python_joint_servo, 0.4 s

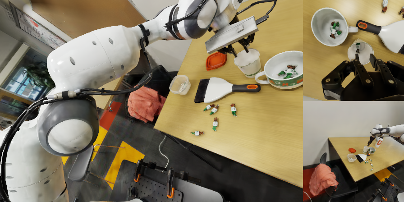R joints -29 56 0 -65 -1 124 -37, 681 -378 162, 4 -3 -100, -13 99 -4, 33. Camera 214 -519 636, 38 71 -59, 25 -69 -67
arm.servo_j([-0.504, 0.975, -0.002, -1.126, -0.014, 2.168, -0.654])
arm.gripper.move(0.033)

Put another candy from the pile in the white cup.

arm.servo_j([-0.522, 0.713, 0.001, -1.626, -0.015, 2.372, -0.687])
